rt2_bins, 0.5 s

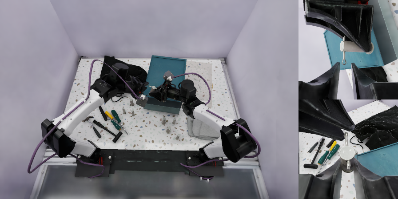R 292 -11 238, 36 93 -6, 91 -37 -18, 19. L 299 17 282, 24 -83 -50, -52 33 -79, 19. Camera -184 -15 979, 50 2 -87, 2 -100 -1

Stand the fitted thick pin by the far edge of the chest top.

0 128 128 128 128 128 128 255 131 132 128 128 128 128 199
